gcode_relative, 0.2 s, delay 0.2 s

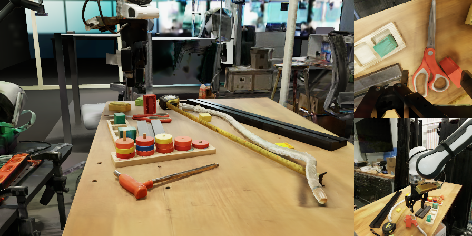R 441 164 108, -1 1 -100, 17 99 1, 66. Camera 600 -754 265, -4 96 -27, 100 5 0

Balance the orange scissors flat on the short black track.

G91 G1 X-1.3 Y2.9 Z0.1 A0.0 B0.0 C0.0 S65.0
